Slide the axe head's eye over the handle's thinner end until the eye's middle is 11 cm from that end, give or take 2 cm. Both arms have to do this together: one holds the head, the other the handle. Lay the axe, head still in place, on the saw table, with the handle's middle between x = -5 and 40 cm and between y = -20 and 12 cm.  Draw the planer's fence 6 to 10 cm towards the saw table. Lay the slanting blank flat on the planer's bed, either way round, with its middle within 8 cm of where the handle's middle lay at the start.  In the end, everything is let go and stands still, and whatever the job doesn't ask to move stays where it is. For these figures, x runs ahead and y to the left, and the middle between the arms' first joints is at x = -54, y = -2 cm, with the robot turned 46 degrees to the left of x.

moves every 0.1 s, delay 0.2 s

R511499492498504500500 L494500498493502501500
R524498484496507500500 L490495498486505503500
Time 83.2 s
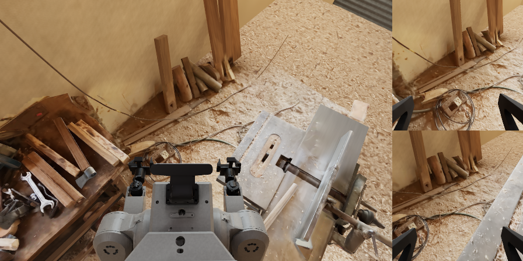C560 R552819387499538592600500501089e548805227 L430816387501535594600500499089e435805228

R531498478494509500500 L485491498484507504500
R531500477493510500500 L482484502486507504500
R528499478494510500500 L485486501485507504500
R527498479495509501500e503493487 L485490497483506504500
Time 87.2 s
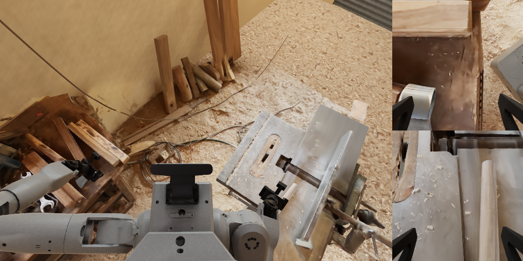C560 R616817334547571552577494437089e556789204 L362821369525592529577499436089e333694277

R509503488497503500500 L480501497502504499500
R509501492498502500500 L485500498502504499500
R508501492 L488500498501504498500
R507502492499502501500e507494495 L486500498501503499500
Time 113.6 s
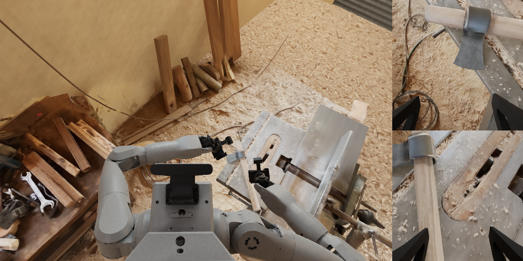C560 R596819367517579559598479501063e640749244 L544820401547585523537505407076e414768359

R518493477504507501500e466517450 L458497498501490499500
R516494477504507502500e465516455 L459490504503489498500
R515494478503507502500 L459492502502489498500e462491487
R515494479503507502500 L458500495501490499500e462485489
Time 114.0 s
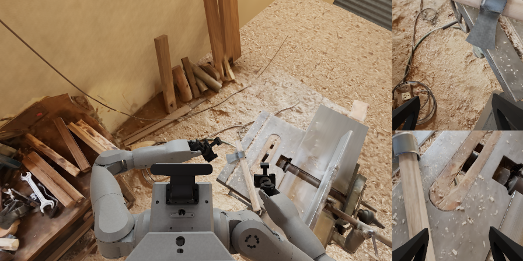C560 R603815359521575563598480491063e627756225 L527816401545583533552506415076e398768353

R514494481503506501500e460518465 L457498496501491499505
R515492483504506501500e454522466 L458489504503489498505
R516493481504507502500e453521468 L458489504503489498500
R516492482504507502500e455518472 L459496497502490498500e466484485
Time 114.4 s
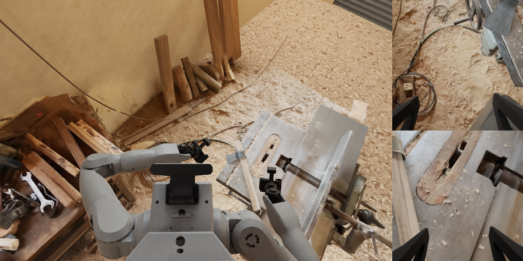C560 R609813353525573564597481483063e617760213 L514816398543582538561505421078e387765348

R518491482504507502500 L458501493500490499500e466482484
R515493483503506502500 L457497498501490499500
R516494483503505501500e465511483 L458485508504489498500
R515496483502505501500e464512485 L458491502503489498500
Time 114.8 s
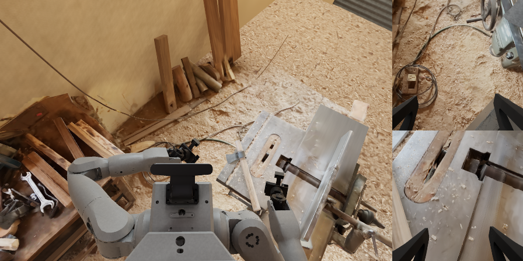C560 R616808346530569566595485473063e600766202 L498814396539580546572504431080e373761340

R516497482502506502500 L458497496501489499500
R515498483502505502500 L458499494501489499506
R516496483502504502500e471508491 L458496496501490499506
R517497483502505502500e470510492 L458493499502490498500
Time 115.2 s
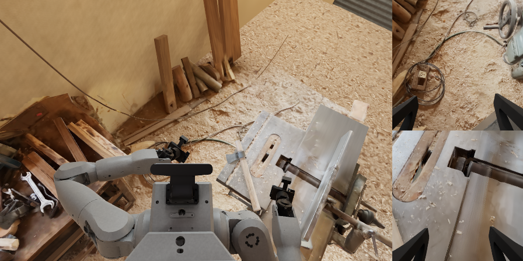C560 R622806340533568566593487467063e588769197 L483811396534577555582505443082e363757331

R517500481501506502505 L457494500502489499500
R516500483501504502505 L457496498502489499500
R516500484501503502500e477508497 L459496496501490499500
R518500483501504502500e474512499 L458495497501489499500
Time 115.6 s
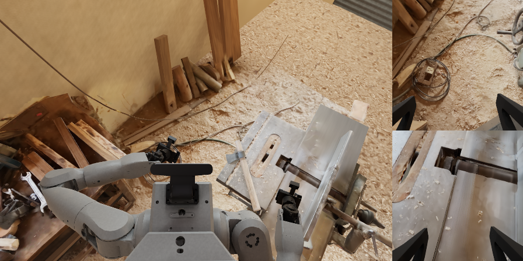C560 R629805334535567565592490461067e579771194 L468808396528574561589504454085e354753322

R517504480500505503500 L457494499502489499500e480489469
R516502484501504502500 L458494498502490499500e481488469
R517501484500503502505e483508501 L457499496501490499505
R518501483500504502505e481512503 L457501496500490499505
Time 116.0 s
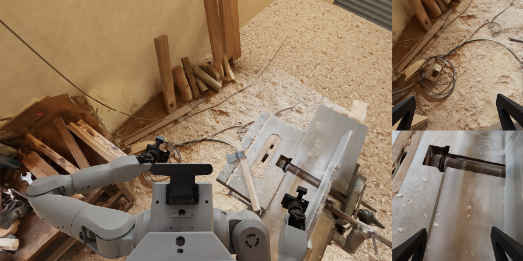C560 R636805328537567564590492457067e572773193 L454804396521571567594502467085e347748312

R517504481500505502500 L458499499501490499500
R515503484501504503500 L458497501502490500500
R516502484501503503500e487508503 L458498501501491500500
R519500483500503501500e487511506 L459499501501491500500
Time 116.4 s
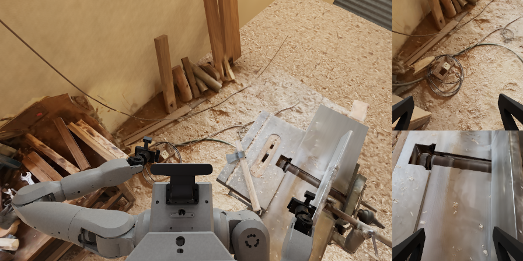C560 R642805321538568563588495452071e567776194 L438804395513569571598501480089e341742302

R517503482500504502505 L458499503501491500500
R515503485501504503505 L458500503501491500500
R516502484501504503500 L458501504501491500500
R518501483500504502500e493508505 L457501505501492501500
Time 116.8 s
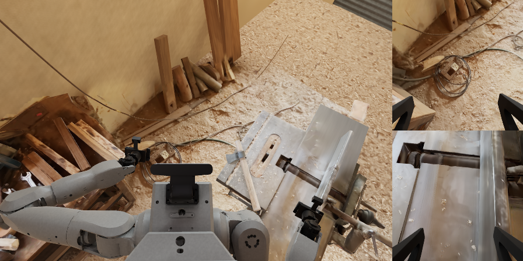C560 R649805316540568561586495449074e565777194 L426803396507569572599500490089e337736296

R516502484500503503500e492510507 L458502505500492501500
R517502485501504502500 L458502506500492501500
R516502485501503502505 L458502506501492501500
R517501483501503502505 L458502506501492501500
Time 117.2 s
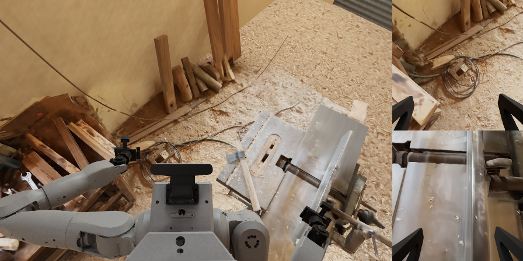C560 R658804309542569559583498444075e564779195 L409804398498568573600501502089e335730289

R517501483501503502500e498505504 L458502505501492501500
R510501490e496508506 L458501506501492501500
R503502497 L458501506501492501500
R497503502 L458501506501492500500
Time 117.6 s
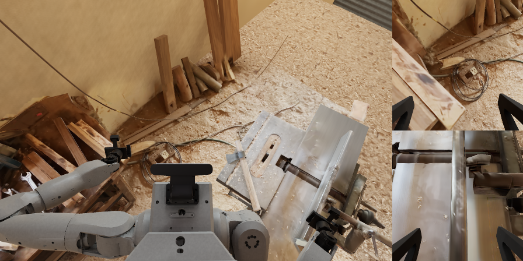C560 R664804303543569558581499442079e564779196 L396805399491567574599501511089e334726286

R498501502 L458501506501492500500
L458502506500491501500
L458502506500492501500
Re496507506 L459501506501492501500
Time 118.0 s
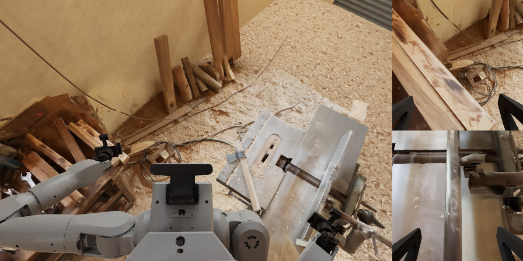C560 R664805302543569558581499441079e563781197 L381806402484566573598501521089e333723282

Re496507506 L458500506501492501500
L458500505501492501500
L459500506501492501500
L459500506501492501500
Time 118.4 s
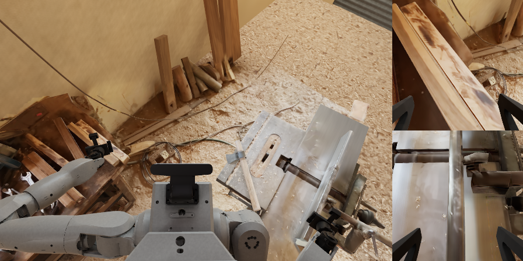C560 R663805303542569558581500441079e562782198 L366807404476566571595501531089e332721281

L460500507502492500500
L459500507502492500500
L458499506501492501500
L459499506501492501500
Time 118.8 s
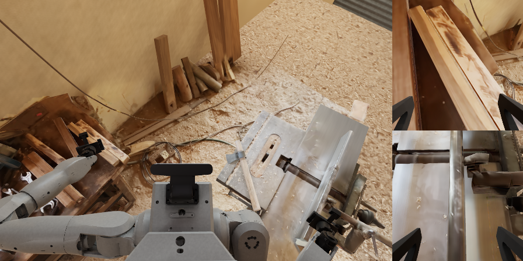C560 R664805303542569559581501441079e562782198 L352809406468565569591501541089e332721280

Re497505504 L460499507501492500500
Re497505505 L460500507501492500500
L463499507501493501500
L476498506501496501500
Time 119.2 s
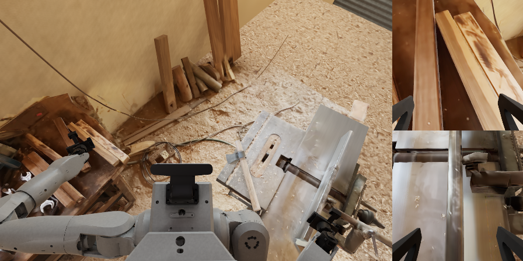C560 R664805302543570558581499441079e562783199 L333810407459564565585502552089e332721280

L483498505501497500500
L484498505501496499500
L483498505501496500500
L484498505501497500500
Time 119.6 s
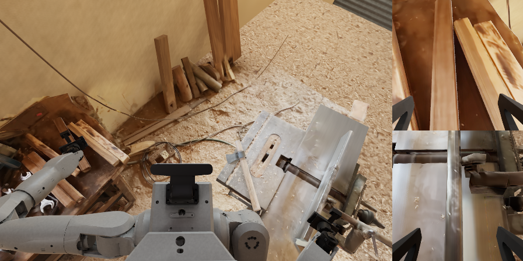C560 R664805303542569558581500441079e561783199 L325810408455564563582502557089e332721281

L488498504
L491498504501498500500
L491497504
L492498504501498500500
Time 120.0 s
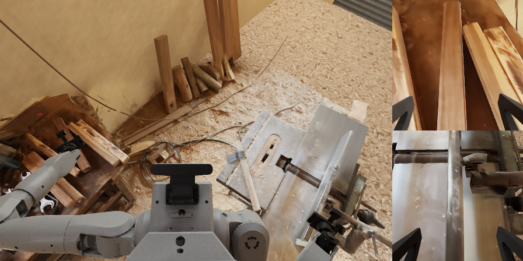C560 R664805303542569558581500441079e561784199 L320810409453563562580502559089e333722282

L492498503
L492497503501498500500
L495497503
L498497503
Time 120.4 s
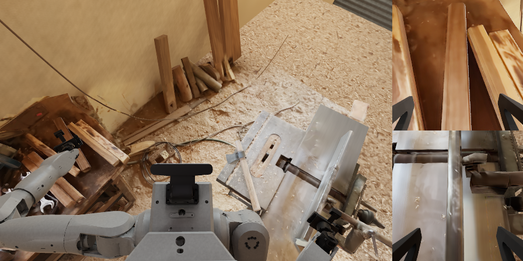C560 R664805303542569558581500441079e561784199 L317811409452563561579502561089e333722282

L499497502
L499497502
L499497501
hold
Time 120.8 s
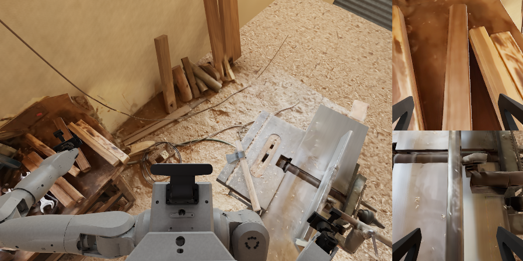C560 R664805303542569558581500441079e561784199 L317810410452563561579501561089e333722282

hold
hold
R499514499496500503487 L499516501494500496500
R499527499493500505487 L499531502488501492500
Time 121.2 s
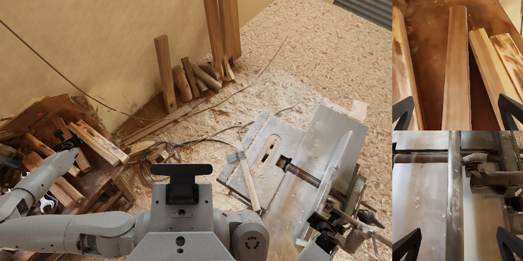C560 R664805303542569558581500441079e561784199 L317810410452563561579501561089e333723283

R500524500494500504492 L500527503490501493500
R503518500496500502496 L503528505491501492492
R503518500 L502533505488501490492
R503516499 L498526503490500493495
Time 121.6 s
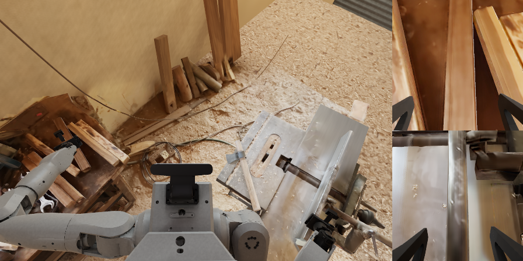C560 R662814302538576553581501441065e562784200 L316819410457574553579502561087e334726287

R501516501 L502524504495500496495
R502514501 L504524503496501497495
R503513500 L500525501496500497500
R502512500499500500495 L503522499497500498495
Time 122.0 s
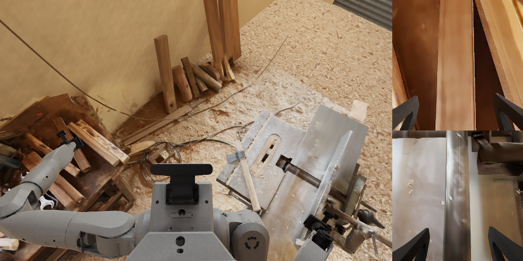C560 R663820302537577552581501441062e563784200 L315828411464582545579501561077e335731292

R502509500499500500495 L503519498498500499495
R502506501e497505505 L502516498
R502505501e496506505 L501515497
R500504502 L501513497
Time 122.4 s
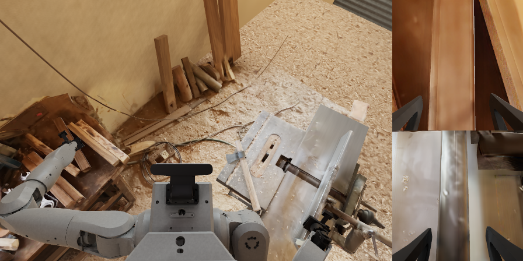C560 R663825301537578551581499441057e562785201 L316834413466584543579501561070e337735295

R500505500 L501512497
R501506499 L501512496
R501506499 L500512497
R501504500 L501511497e502508498
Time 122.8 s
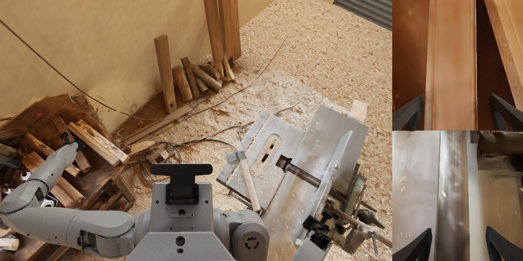C560 R663826302537577551581500441057e562786202 L316837413466584542579501561070e338736296

R500502500501500499460 L501508497500501500460e501507497
R500501501501500499460 L501508494499501500460
R500501500500500500460 L502509492498501500460
R496501503501499502476 L502507495499500500460
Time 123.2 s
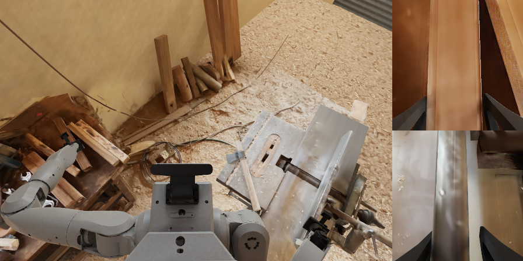C560 R664827301539577551581499441034e562786202 L315838413466584543579501561055e338738296

R496501504501499502476 L501507495499500500460
R496501504501499502476 L501506495498501500460
R496501503 L502506495
R496501503 L502505496
